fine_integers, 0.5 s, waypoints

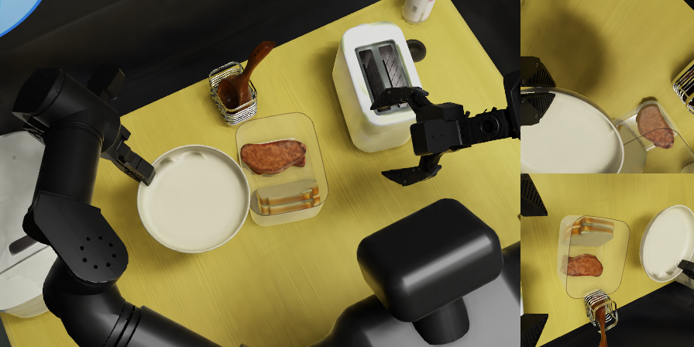R 317 -130 244, 41 49 -77, 91 -26 31, 108. L 464 257 178, -33 -25 -91, -71 -57 42, 7. Camera 27 241 1360, 28 -14 -95, -45 -89 0
31669,-12971,24395,-21867,-18273,-10041,10780,46371,25670,17769,24730,-11884,-2712,679

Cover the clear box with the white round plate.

31685,-12968,24407,-21870,-18265,-10050,10750,48132,12475,16958,24936,-11585,-2238,0
